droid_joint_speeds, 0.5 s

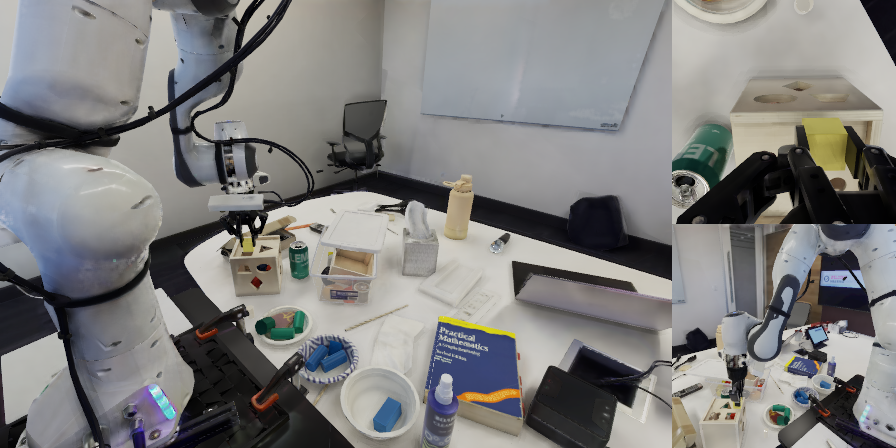R joints 13 25 23 -136 -27 158 11, 382 326 189, 1 1 -100, -74 67 0, 30. Camera -25 -455 650, 63 64 -43, 71 -71 -2

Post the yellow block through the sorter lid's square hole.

[0.06, 0.07, -0.01, 0.09, -0.01, -0.03, 0.02, 1.00]
